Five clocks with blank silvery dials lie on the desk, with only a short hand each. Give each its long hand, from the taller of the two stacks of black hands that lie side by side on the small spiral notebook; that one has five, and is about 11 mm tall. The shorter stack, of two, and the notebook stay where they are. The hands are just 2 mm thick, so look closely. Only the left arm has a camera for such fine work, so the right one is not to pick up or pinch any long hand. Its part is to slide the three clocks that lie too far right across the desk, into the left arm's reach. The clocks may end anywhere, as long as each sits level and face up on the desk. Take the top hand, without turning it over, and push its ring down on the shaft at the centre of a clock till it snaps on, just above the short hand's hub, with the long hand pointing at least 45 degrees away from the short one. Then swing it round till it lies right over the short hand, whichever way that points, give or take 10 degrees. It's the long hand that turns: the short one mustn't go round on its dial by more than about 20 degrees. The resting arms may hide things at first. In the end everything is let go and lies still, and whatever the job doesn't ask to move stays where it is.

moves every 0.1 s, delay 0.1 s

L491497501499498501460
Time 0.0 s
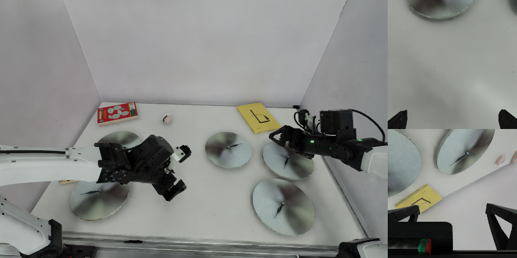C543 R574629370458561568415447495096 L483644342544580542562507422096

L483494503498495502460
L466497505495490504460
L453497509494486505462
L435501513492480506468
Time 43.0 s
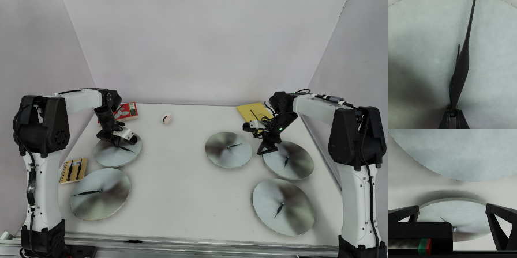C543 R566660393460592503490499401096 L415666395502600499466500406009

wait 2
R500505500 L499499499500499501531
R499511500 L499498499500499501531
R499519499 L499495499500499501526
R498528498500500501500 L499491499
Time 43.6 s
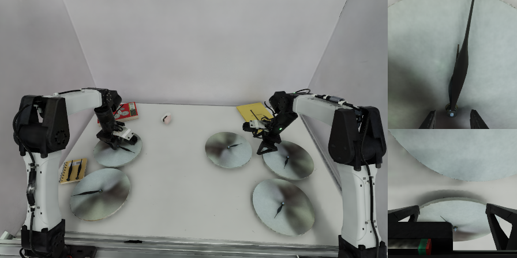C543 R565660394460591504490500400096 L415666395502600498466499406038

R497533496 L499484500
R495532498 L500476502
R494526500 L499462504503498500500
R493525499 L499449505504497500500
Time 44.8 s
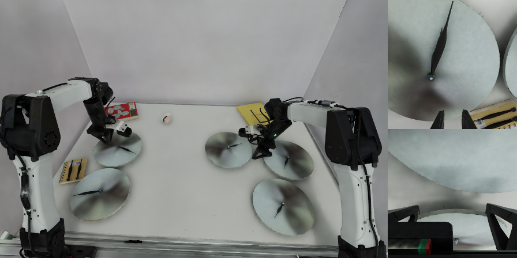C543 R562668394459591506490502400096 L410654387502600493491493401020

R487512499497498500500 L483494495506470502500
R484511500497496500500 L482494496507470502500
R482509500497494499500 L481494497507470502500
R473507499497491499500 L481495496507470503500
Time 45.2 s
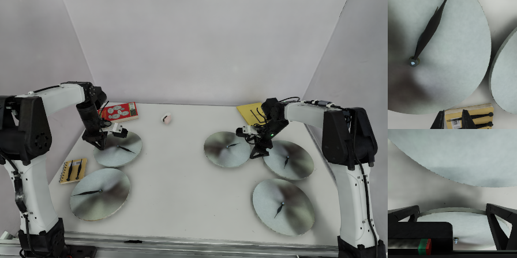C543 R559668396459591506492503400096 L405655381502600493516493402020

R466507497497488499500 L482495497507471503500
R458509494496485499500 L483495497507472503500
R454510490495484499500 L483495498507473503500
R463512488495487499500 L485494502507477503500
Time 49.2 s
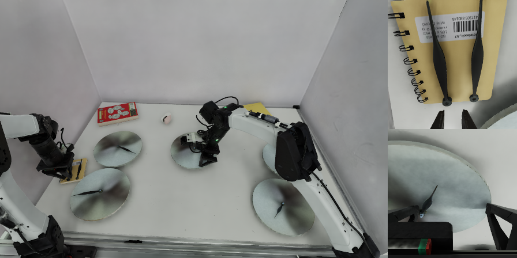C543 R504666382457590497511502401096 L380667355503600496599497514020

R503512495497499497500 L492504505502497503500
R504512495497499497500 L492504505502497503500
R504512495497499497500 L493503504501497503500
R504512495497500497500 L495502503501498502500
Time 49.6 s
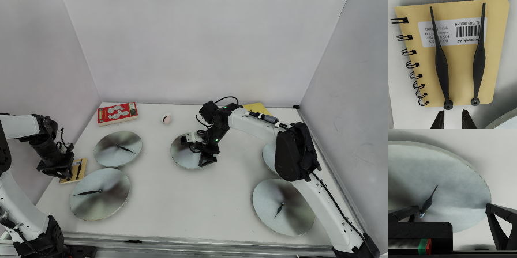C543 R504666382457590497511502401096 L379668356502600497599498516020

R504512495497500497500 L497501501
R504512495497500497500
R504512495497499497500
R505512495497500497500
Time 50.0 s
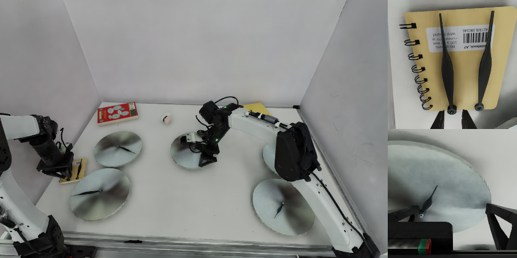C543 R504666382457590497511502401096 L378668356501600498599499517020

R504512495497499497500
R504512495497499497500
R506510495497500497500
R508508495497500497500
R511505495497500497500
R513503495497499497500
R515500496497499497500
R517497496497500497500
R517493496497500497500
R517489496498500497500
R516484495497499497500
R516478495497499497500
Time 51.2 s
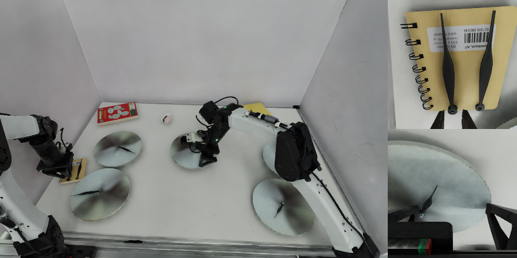C543 R504666382457590497511502401096 L378668356501600498599499517020

R516470495497500497500
R513463498
R509465502
R508471503
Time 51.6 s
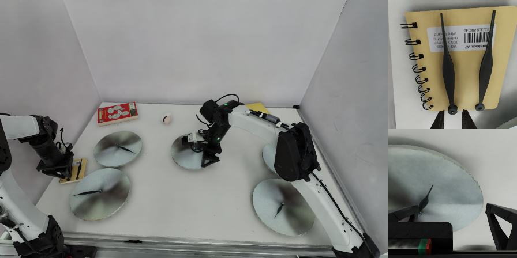C543 R506662380461592494511498401096 L378668356501600498599499517020

R508478503
R507481504
R506481505502500502500
R505480506503500503500
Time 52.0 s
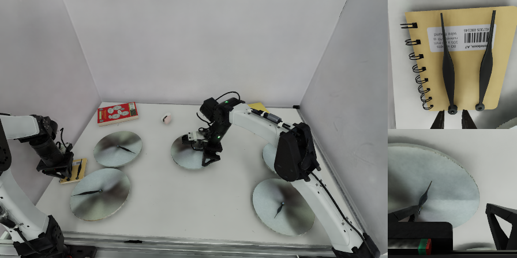C543 R507661379462592492511496401096 L378668356501600498599499517020

R504481507503500503500
R503481506503500503500
R500482503503499503500
R498484501502499503500
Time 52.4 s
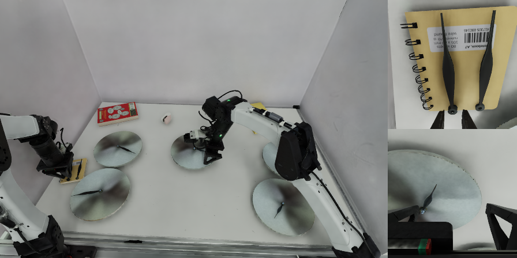C543 R509660381462592494511498401096 L378668356501600498599499517020

R497486499502499503500
R497487499502499503500
R497489499
R497496498
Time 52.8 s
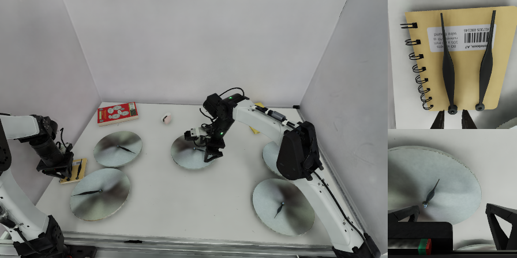C543 R509655381460591496511500401096 L378668356501600498599499517020

R498505498
R500511498
R500511499
R501510499
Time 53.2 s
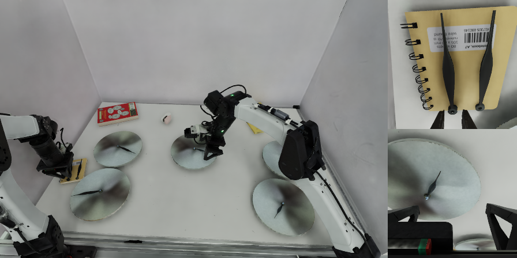C543 R509655381459591495512500401096 L378668356501600498599499517020

R500506501
R500506501
R500505500
R500505500
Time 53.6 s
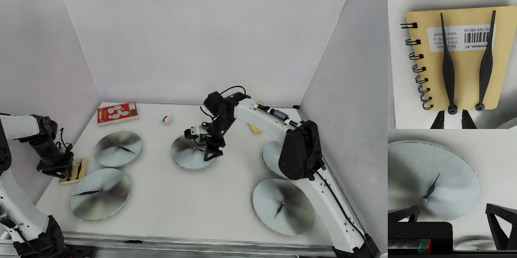C543 R508655381459591496512500401096 L378668356501600498599499517020

R500505500
R518509514499504499500
R553516538498510499500
R571519548498513499500
R562516541499512498500
R536511523500506498500
R504505502
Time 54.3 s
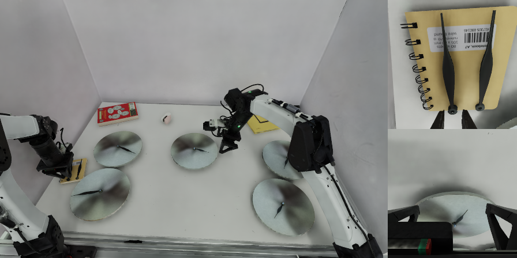C543 R530659396459591501495499400096 L378668356501600498599499517020

R487503492500496499500
R490503493500497499500
R496503497
R499503499
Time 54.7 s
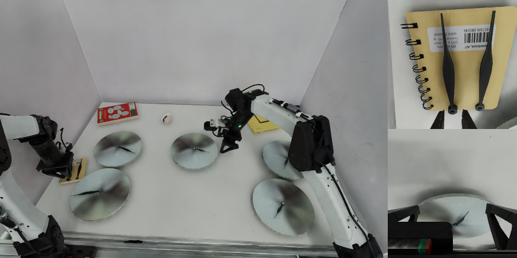C543 R527659394459591499499499400096 L378668356501600498599499517020

R500503500
R500503500
R500503500
hold
hold
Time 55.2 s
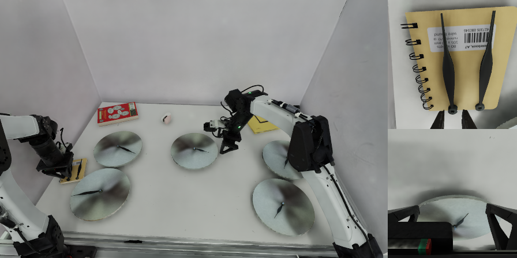C543 R527660394459591499499498400096 L378668356501600498599499517020

hold
hold
hold
hold
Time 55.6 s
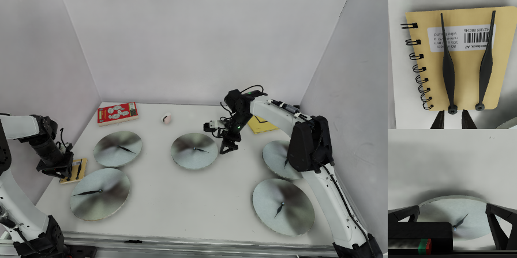C543 R527660394460592499499499400096 L378668356501600498599499517020

R501502500
R502506500
R504516499
R505525498
R503524499
R499517504503500502500
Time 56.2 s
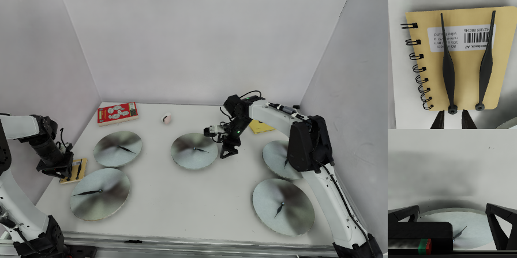C543 R528669392462592496499495400096 L378668356501600498599499517020

R497508507504500502500
R497506505503500502500
R496503502
R494503500
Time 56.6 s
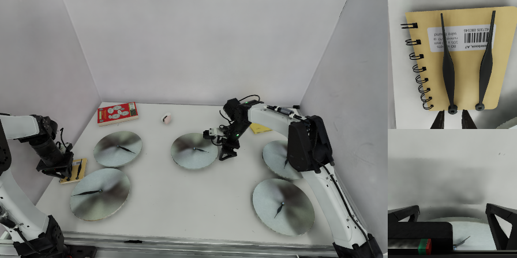C543 R527670394460592500499499400096 L378668356501600498599499517020

R493504498499500502500
R491504498
R491502499
R490501500499501503500
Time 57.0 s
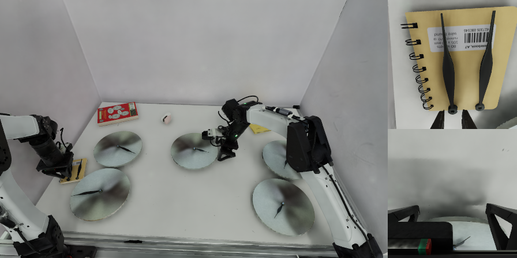C543 R525672393460592499501499400096 L378668356501600498599499517020

R488497501500501504500
R486495501500502505500
R480493500500502506500
R475492499499502508500
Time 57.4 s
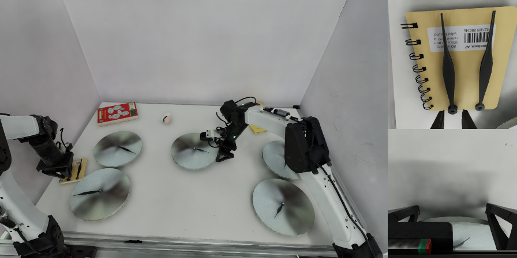C543 R523672393459591499501499400096 L378668356501600498599499517020

R465492497499501510500
R457493495499501511500
R465495496499501510500
R466495496499502509500
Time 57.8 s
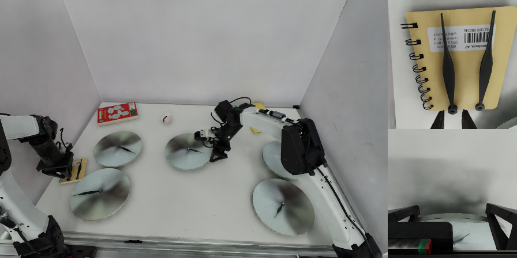C543 R514671391454589499501500400096 L378668356501600498599499517020

R470495497498502508500
R472494500499503508500
R473495499499502508500
R480495498498502507500
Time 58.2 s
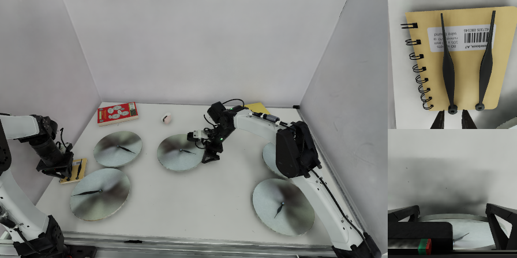C543 R507671390451587500501500400096 L378668356501600498599499517020

R482495499498501506500
R483495500498501506500
R484496500499501506500
R485496497498501505500
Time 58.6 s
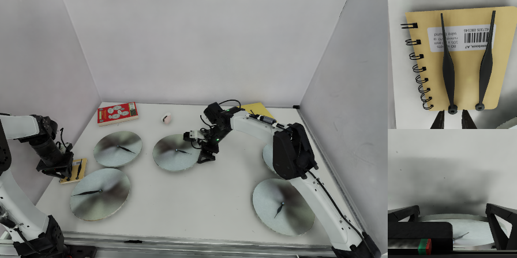C543 R503671390449586500500500400096 L378668356501600498599499517020

R484496497498501505500
R484497497498501505500
R486497498498501505500
R489496499498501505500
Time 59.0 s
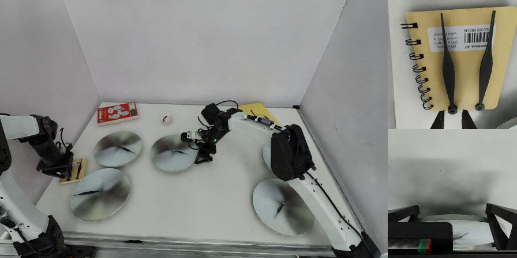C543 R501672389448585500500500400096 L378668356501600498599499517020

R491494500499501505500
R493494501499501505500
R493494501499501504500
R494495500499500504500
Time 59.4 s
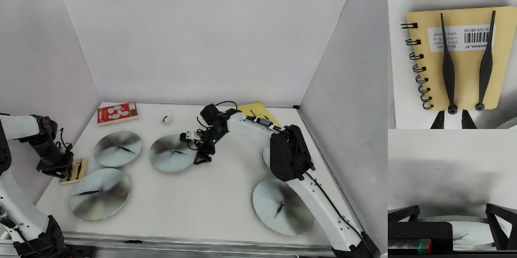C543 R500672389447585500500499400096 L378668356501600498599499517020

R495495500499500503500
R496496500
R497497501
R498499501
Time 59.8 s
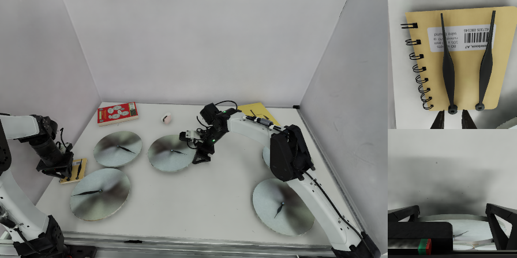C543 R499670389445583499500498400096 L378668356501600498599499517020

hold
hold
R502502498
R502502498
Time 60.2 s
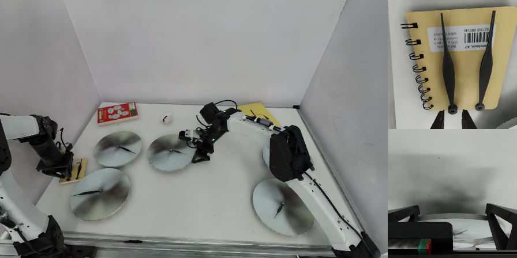C543 R498670390444583499500499400096 L378668356501600498599499517020

R502501498
R502501498
R502501498
R502501499
R502502499
R502501499 L500503498
R502501499 L501507495
R502501499 L502509493
R502501499 L501506496
L499502502
L498500505
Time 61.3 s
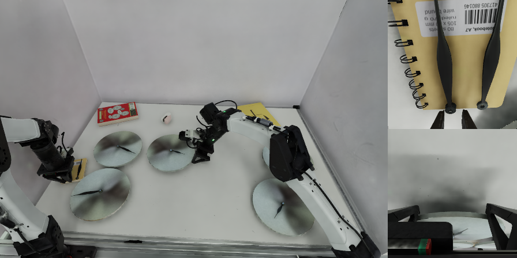C543 R498670389445583499500498400096 L379670353502600495599499517020

L497500505
L498500504
L498500503
L499500502
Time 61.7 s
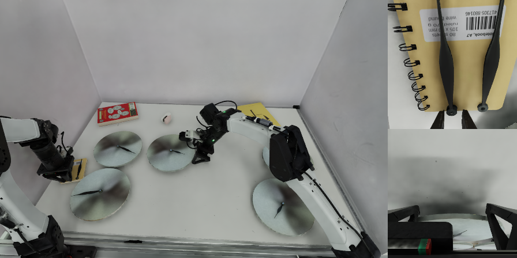C543 R498671389445583498500498400096 L379670354501600497598499517020

hold
hold
hold
hold
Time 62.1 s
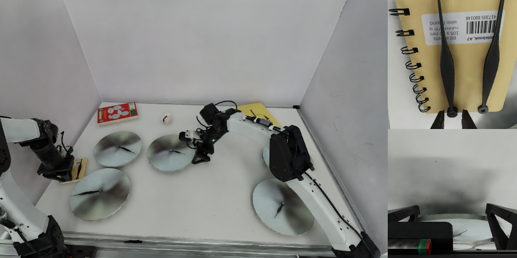C543 R498671389445583498500498400096 L379670354501600498599499517020

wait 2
L500500500500500500481
L500500500500500500481
L500500500500500500490
L500500500500500500493
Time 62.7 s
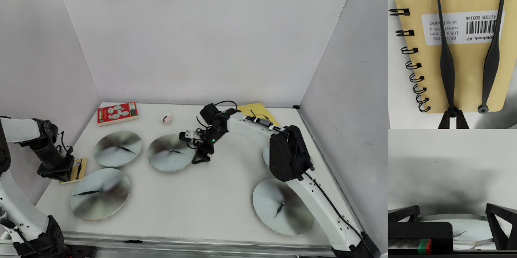C543 R498671389445583499500498400096 L379670354501600498599499517009

L500500500500500500493
L500500500500500500493
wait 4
R506489500 L500494500
R512479500 L500489500
R514462500 L501475500
R513444502 L502464501
R523433502503503502500 L516461507500506500493
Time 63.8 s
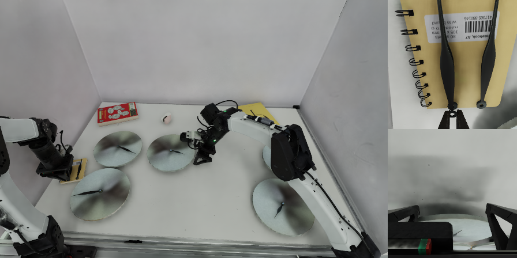C543 R501667387447585496500495400096 L379666354501600499599499517009

R534428500503506502500 L530464513500511500493
R556446492503513500500 L553479517498518499493
R571466487502518499500 L571490521497524499493
R580490486502522498500 L578496524498526499493
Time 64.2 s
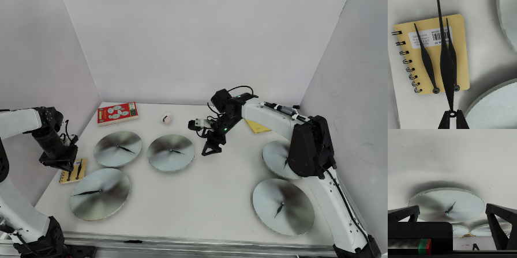C543 R515651381448586500492495400096 L390658360500600502600500499009

R578500494504524499500 L580500527498525499493
R576505499505524499500 L580503529498524500493
R575505499505524499500 L581503530498524500493
R575503498506524499500 L582503530498525500493
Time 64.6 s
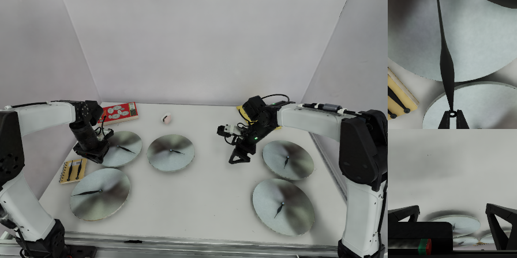C543 R542653374454588509470494405096 L416658369500600503595500467009

R576502496506524498500 L581503529498525500493
R577503494505524498500 L580504528498526501493
R578504493503524497500 L580505526498528501493
R580506492502523497500 L579505523498529502493
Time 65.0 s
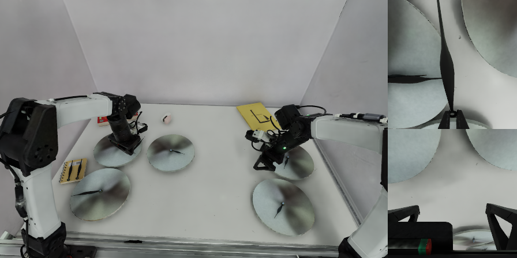C543 R567654368460589521447497415096 L442658380502600504582501443009

R581508489501523497500 L578505522497530502493
R580509487500522497500 L569506518497527503493
R579509485500520497500 L560507513496525503493
R570509487500517497500 L543508504495520504493
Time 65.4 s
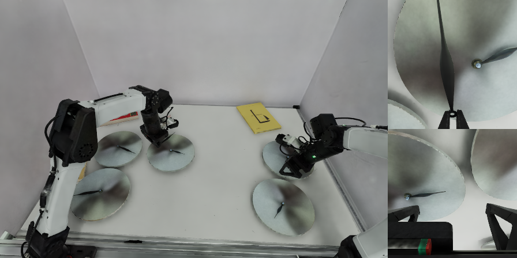C543 R593657363469590530427497432096 L466658390505600507563502423009

R563510486500514497500 L531507499495516504493
R547510489499510497500 L515507493495510504493
R536509491499507498500 L505507491495506504493
R521506496500503498500 L501507490495503504493
